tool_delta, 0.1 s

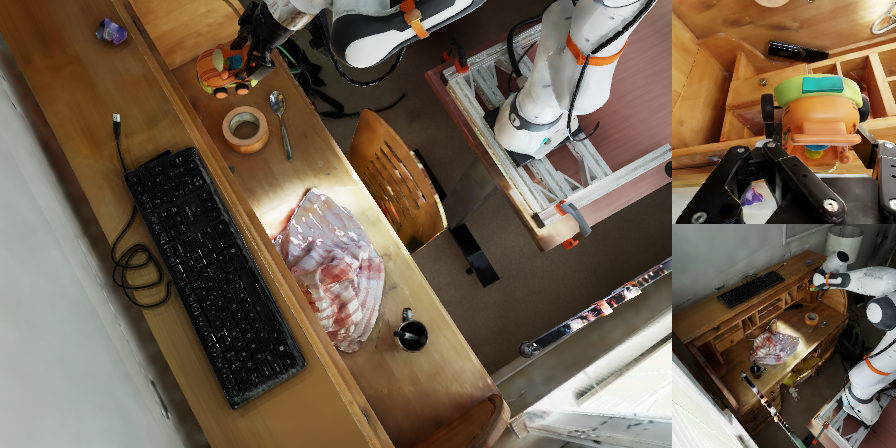R -180 916 604, -61 79 -11, 18 1 -98, 65. Camera 1335, 1 96 29, 100 -1 0

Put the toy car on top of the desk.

R465489471500503501460
